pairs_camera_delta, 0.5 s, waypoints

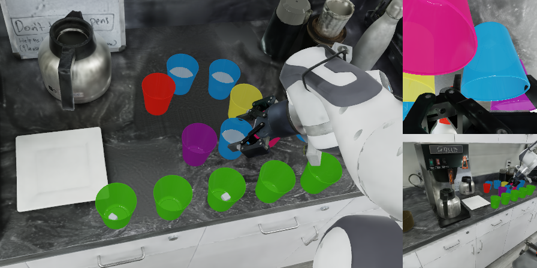R 78 0 951, -71 23 67, -27 79 -55, 76. Camera 854, 15 -53 -83

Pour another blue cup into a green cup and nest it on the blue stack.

position x=+0 y=-1 z=-3 rotation rx=-0.2 ry=-0.2 rz=+0.2 grip=-46
